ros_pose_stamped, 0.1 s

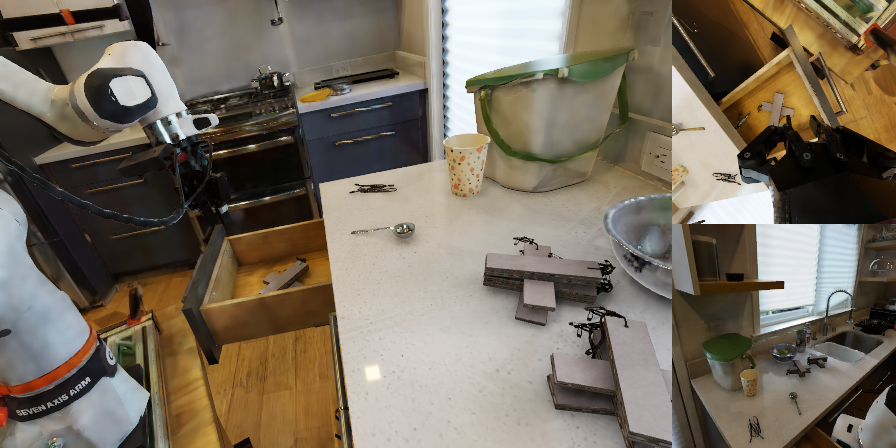R 282 212 45, 11 -19 -98, -57 79 -22, 39. Camera 241 -516 369, 33 80 -49, 87 -46 -17
pose: {position: {x: 0.2824, y: 0.2124, z: 0.0446}, orientation: {x: -0.303, y: 0.947, z: -0.107, w: 0.026}}
gripper: {position: 0.0386}

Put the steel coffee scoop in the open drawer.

pose: {position: {x: 0.2986, y: 0.1815, z: 0.0615}, orientation: {x: -0.230, y: 0.969, z: -0.086, w: 0.014}}
gripper: {position: 0.0441}
